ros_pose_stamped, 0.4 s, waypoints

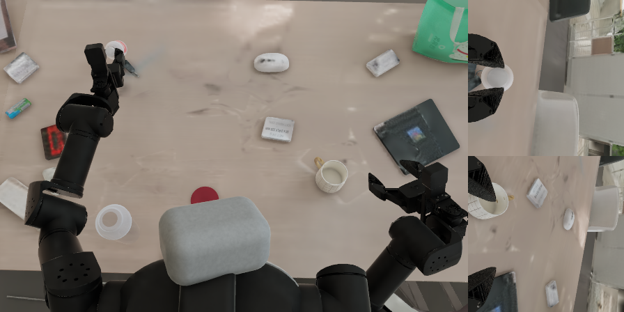R 383 -442 200, 75 32 -58, 39 -92 0, 92. L 757 362 169, 90 16 -41, 18 -98 0, 28. Camera 11 -37 1274, 34 0 -94, 2 -100 0
right_pose: {position: {x: 0.3825, y: -0.4419, z: 0.2005}, orientation: {x: -0.872, y: -0.178, z: -0.447, w: 0.091}}
right_gripper: {position: 0.0924}
left_pose: {position: {x: 0.7573, y: 0.3620, z: 0.1690}, orientation: {x: -0.837, y: -0.074, z: -0.540, w: 0.049}}
left_gripper: {position: 0.0278}

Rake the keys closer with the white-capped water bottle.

left_pose: {position: {x: 0.7656, y: 0.3643, z: 0.1451}, orientation: {x: -0.838, y: -0.075, z: -0.538, w: 0.050}}
left_gripper: {position: 0.0000}
